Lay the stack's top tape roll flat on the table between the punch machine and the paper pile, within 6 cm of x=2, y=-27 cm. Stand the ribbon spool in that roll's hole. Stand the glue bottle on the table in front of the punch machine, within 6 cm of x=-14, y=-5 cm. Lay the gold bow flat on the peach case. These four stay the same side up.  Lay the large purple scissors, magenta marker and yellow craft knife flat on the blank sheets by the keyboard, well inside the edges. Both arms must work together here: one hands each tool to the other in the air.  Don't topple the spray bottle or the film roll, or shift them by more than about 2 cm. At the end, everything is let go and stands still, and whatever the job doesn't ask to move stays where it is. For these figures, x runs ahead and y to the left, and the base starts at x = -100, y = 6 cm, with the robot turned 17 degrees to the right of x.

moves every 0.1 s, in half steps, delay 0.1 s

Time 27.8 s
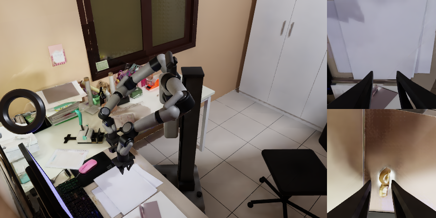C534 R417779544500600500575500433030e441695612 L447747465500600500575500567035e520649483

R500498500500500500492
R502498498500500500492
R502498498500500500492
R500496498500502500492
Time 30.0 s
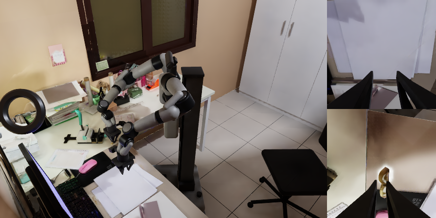C534 R417765543500600499574500433013e440685614 L447747465500600500575500567035e520649483

R498498502
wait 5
R493484520500508500500
R487472540500514500500
R478464561502520500500
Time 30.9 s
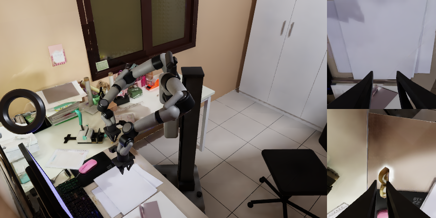C534 R417763544500600499572499431013e440683616 L447747465500600500575500567035e520649483

R475466569502524500500
R477466571502524500500
R484476551502518500500
R484482553500520500500
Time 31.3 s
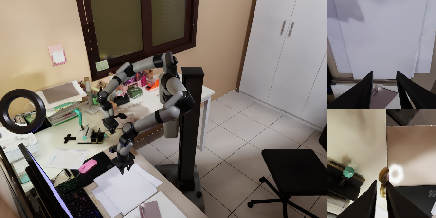C534 R413758555500600499562499422013e441677626 L447747465500600500575500567035e520649483

R486484562500524500500
R483482573500526500500
R479488577502530500500
R485492575502530500500
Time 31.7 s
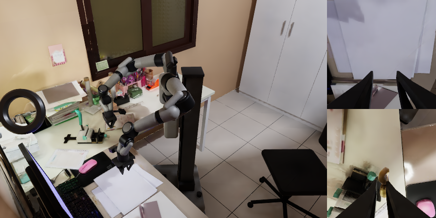C534 R410754568500600499548499412013e444672637 L447747465500600500575500567035e520649483

R487496568502526500500
R487496568500526500500
R487496570500530500500
R490498566500528498500
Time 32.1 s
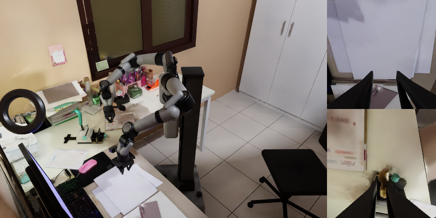C534 R406753582499600500530500405013e448668646 L447747465500600500575500567035e520649483

R488498566500528498500
R488496566498528500500
R490496564500526500500
R490496566498528500500
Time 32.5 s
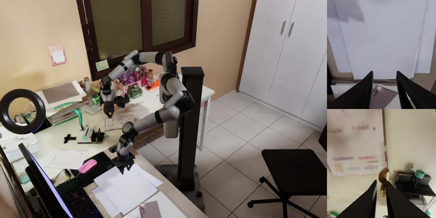C534 R404753595499600500511500401013e453666654 L447747465500600500575500567035e520649483

R490498566498530500500
R490498562498526498500
R490498564500526498500
R486498566498530500500
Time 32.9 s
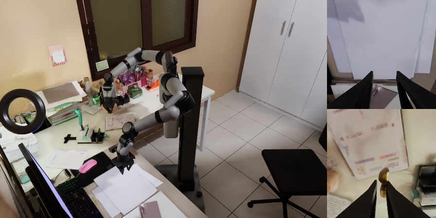C534 R402753607500600500493500400013e458664659 L447747465500600500575500567035e520649483

R485498568500530500500
R485498571500530500500
R487500570500530500500
R487500568500528500500
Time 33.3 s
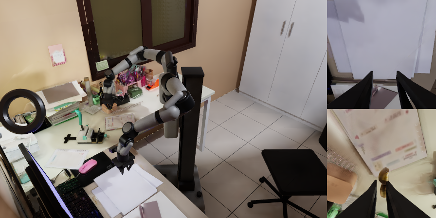C534 R399753619499600500475500403013e462663663 L447747465500600500575500567035e520649483

R487500570500528498500
R487500570498530498500
R488500566498528500500
R487506568500528500500
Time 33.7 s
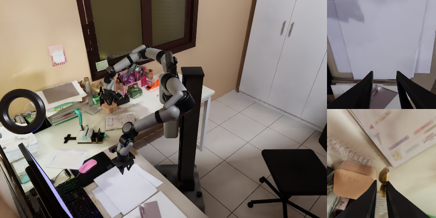C534 R396752633500600500457500410013e466662666 L447747465500600500575500567035e520649483

R483508567498528500500
R484508565498528500500
R484528559500520498500
R482546549500514498500
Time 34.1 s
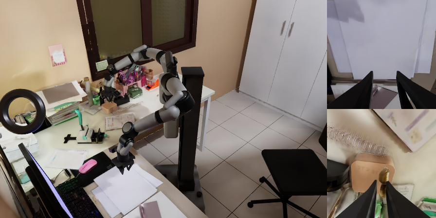C534 R393754646500600500441500419013e467663668 L447747465500600500575500567035e520649483

R489540530498506498500
R498542506
R490540504
R490536504
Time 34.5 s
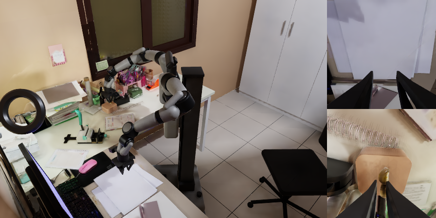C534 R390761653500600500437500422013e465668668 L447747465500600500575500567035e520649483

R502534496
R502518490
R498506492
R496502496500498502516
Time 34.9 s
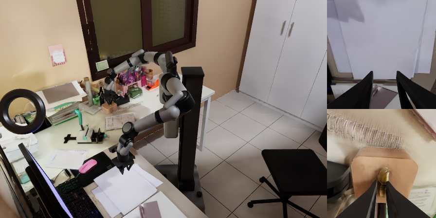C534 R390766654501600500437500422013e463671667 L447747465500600500575500567035e520649483

R498502496500498502516
R498502494498498500511
R498500498
R500502496
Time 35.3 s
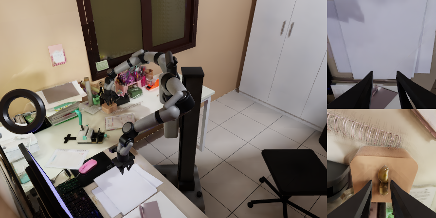C534 R390766654500600500437500422027e463671667 L447747465500600500575500567035e520649483

R502500496
hold
R502484496
R502470498
R506442502
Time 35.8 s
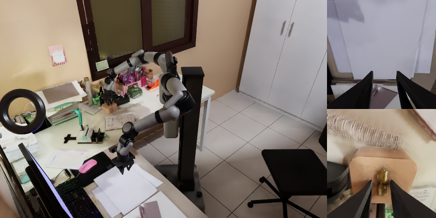C534 R390766653500600499438499422027e463670667 L447747465500600500575500567035e520649483

R506418500
R506426508
R506446508
R508474504
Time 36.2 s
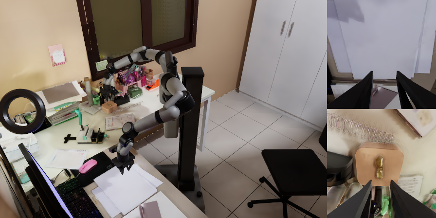C534 R390753652499600499438498421027e466665668 L447747465500600500575500567035e520649483

R508490504
R508496504
R508496504
R508496504
R508496504
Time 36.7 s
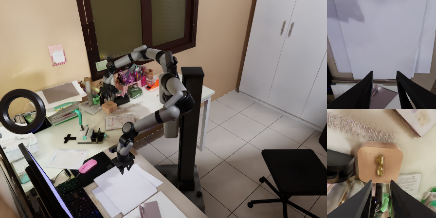C534 R390751653499600499438499421027e467663668 L447747465500600500575500567035e520649483

R504498502
hold
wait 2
R518488511500508500500
R533478521500516500500
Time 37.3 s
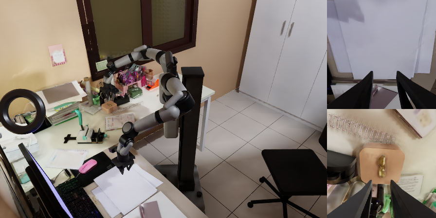C534 R391752653500600499438499422027e467663669 L447747465500600500575500567035e520649483

R543464540502526502500
R546456546504532502500
R546458542504530502500
R546460542502530502500
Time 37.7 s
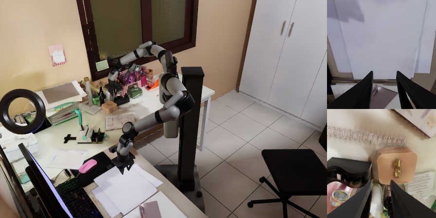C534 R400747657501600499428500431027e477657672 L447747465500600500575500567035e520649483

R548460542502530504500
R548460544502530502500
R548458542502528502500
R548458542502530502500
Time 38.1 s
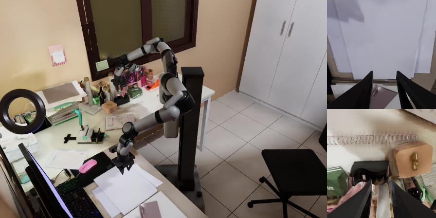C534 R411741664501600499416500445027e490651675 L447747465500600500575500567035e520649483

R551462540502530502500
R548462546502530502500
R550464546502530502500
R548466546502530502500
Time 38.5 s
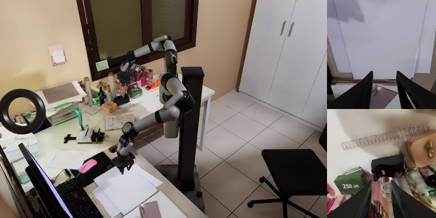C534 R422734672501600500407501464027e505648675 L447747465500600500575500567035e520649483

R548470548502530502500
R548472550502530502500
R548476550502530502500
R548480552500530502500
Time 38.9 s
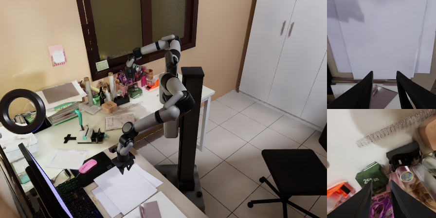C534 R431729680501600500402501480027e516647675 L447747465500600500575500567035e520649483

R548482556500530502500
R546486558502530502500
R546488560502530500500
R546492564502530500500
